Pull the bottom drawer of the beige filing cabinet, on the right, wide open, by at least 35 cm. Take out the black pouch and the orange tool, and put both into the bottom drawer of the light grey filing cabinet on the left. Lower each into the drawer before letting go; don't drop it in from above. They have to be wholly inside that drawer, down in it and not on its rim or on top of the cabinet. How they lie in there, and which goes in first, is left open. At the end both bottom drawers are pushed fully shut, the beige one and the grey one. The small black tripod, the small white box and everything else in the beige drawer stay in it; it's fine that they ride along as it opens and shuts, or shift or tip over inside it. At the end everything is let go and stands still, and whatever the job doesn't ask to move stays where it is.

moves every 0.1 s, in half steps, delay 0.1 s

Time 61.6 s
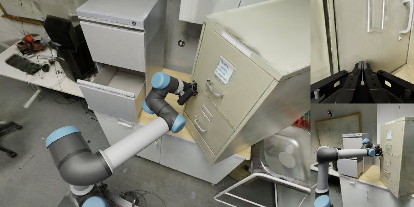C552 R557683408569565532441576473001

R432496470
R398496459500496500499
R356506455501486498499
R324516452502474497499
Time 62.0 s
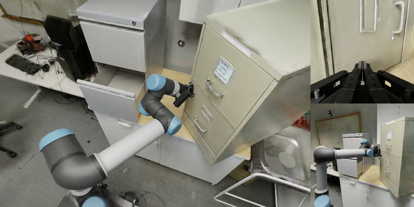C552 R551684404569565532441576473001

R300528456503462495499
R285538461503454495499
R279546464506448494499
R275550467506446494499
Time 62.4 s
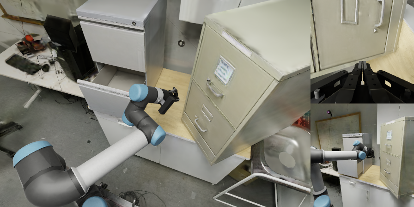C552 R529687399565564542446577466001

R274552468506444494499
R274552468506444494499
R280552474505444496499
R285552480503446495499
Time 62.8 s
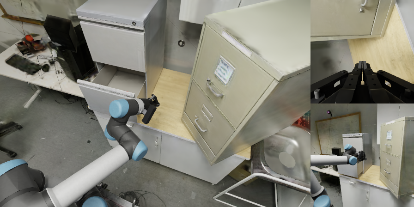C552 R502693395555561557457579457001

R304550499503450495499
R322546512503456495499
R342544533504460498499
R358542550504464498499
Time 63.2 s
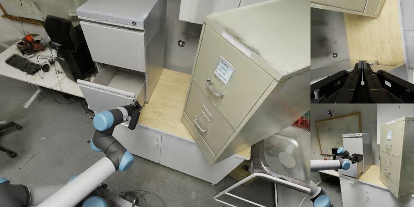C552 R479699394543560568468580450001

R369542566503468499499
R376542577503470499499
R385542582503474499499
R392542582503476499499
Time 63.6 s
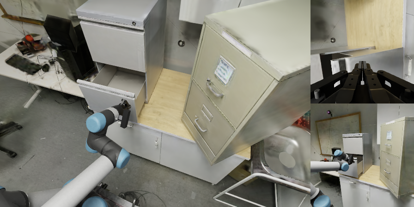C552 R463704402533558574476581447001

R411534570501480498499
R429526555501484498499
R452514537501488498499
R470506522500494500499
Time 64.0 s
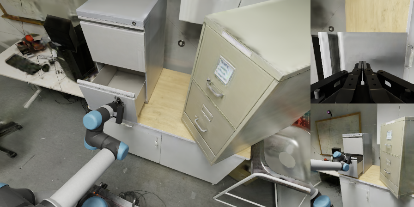C552 R452709410527558577481582446001

R483500513
R490498508
R495496504
R498496503
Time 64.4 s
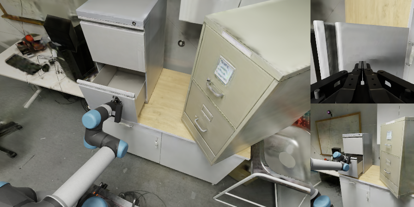C552 R449710412525558578482582445001

R499496502
hold
hold
hold
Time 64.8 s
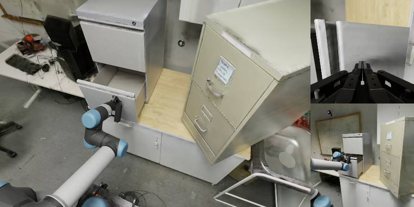C552 R449709412525558578482582445001

R504500505
R505500510
R508500514
R510500518
R512500519
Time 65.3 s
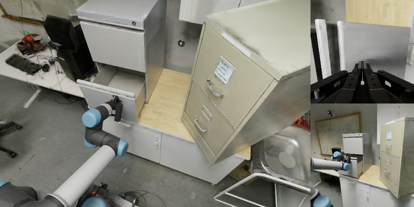C552 R449709413525558578482582445001

R512500519
R514500527
R515500533
R520500552
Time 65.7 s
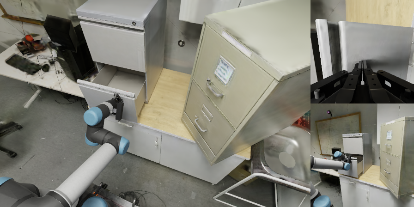C552 R450709416525558577482581445001

R526500569
R536500599
R544500625
R551500648
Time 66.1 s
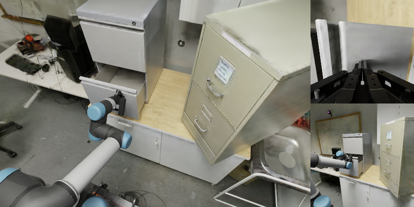C552 R453709424525558577482581445001

R556500662
R557500661
R554500654
R544500627
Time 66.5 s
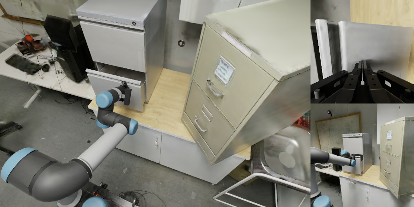C552 R459709442525558577482581445001

R537502602
R529502576
R523502558
R517502541
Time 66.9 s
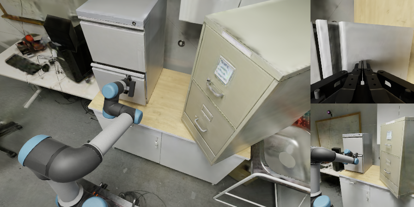C552 R463709455525558578482582445001

R515502530
R511502521
R510502515
R508502510
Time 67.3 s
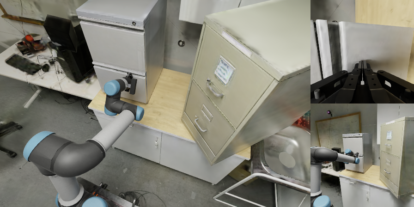C552 R464709460525558578482582445001

R508502510
R508502507
R508502507
R506502506
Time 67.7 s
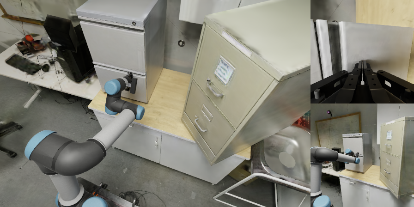C552 R465709461525558578482582445001

R507502504
R506502501
R504502500
R504502500
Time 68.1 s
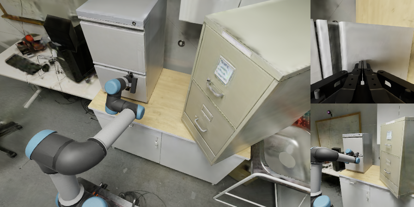C552 R465709462525558578482582445001

R504502500
R504502500
R504502500
R504502500
R505502499
R504502498
R504502498
R504502498
R500498488500500500514
R497492477500500500505
R486480445500500500523
R475468414500500500523
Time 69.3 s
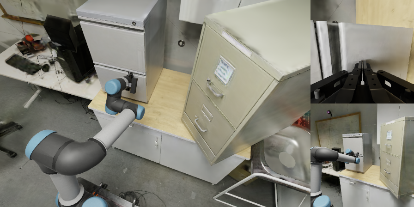C552 R465709461525558578482582445007

R463456387500500500532
R457448366500500500538
R453444354500498500540
R449442348500498500540
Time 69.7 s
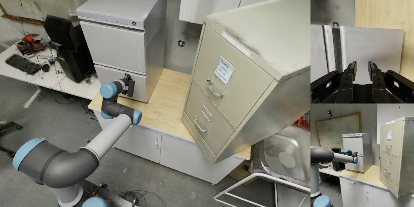C552 R462704449525558578482582445031

R451446356500498500540
R452450366500500500540
R462462393500500500528
R471472417500500500521
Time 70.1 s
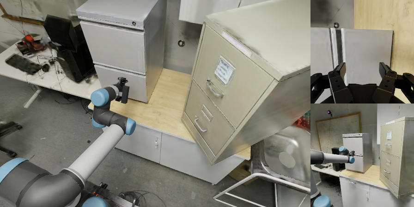C552 R456697432525558578482582445070

R479482445500500500509
R487490467
R491496480
R495500490
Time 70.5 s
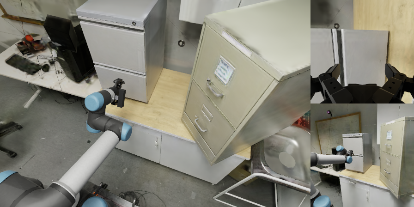C552 R454694425526558578482582445085

R495502492
R497502493
R498502496
hold
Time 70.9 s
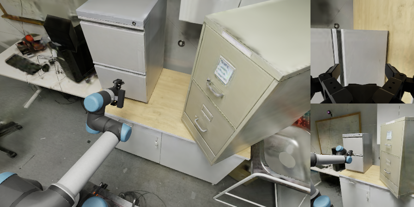C552 R453694424526558578482582445085

hold
hold
hold
hold
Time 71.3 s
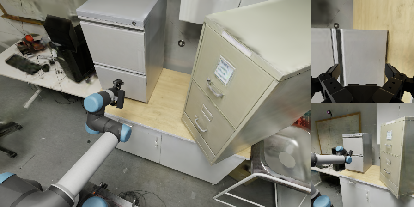C552 R453694423525558578482582445085

hold
hold
hold
hold
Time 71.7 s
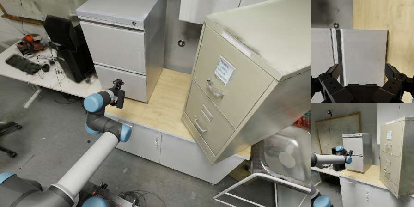C552 R453694423525558578482582445085

hold
hold
hold
hold
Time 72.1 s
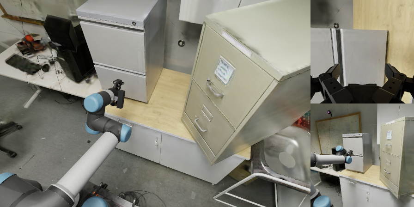C552 R453695423525558578482582445085

done
